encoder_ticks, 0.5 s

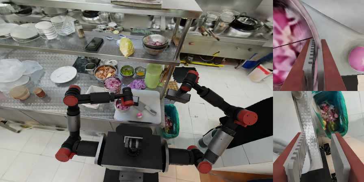R joints 45 67 2 -84 109 108 76, 363 -267 224, 36 -9 -93, -25 -97 -1, 23. L joints -63 98 20 -83 -143 75 -71, 347 55 137, 26 -2 -97, -9 -100 0, 3. Camera -120 -6 920, 62 2 -79, 7 -100 3
2563,2808,2068,1095,3284,3274,2915,23,1327,3168,2278,1099,421,2897,1245,3

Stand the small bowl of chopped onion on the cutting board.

2561,2807,2065,1095,3282,3274,2916,22,1333,3185,2283,1062,433,2846,1213,0
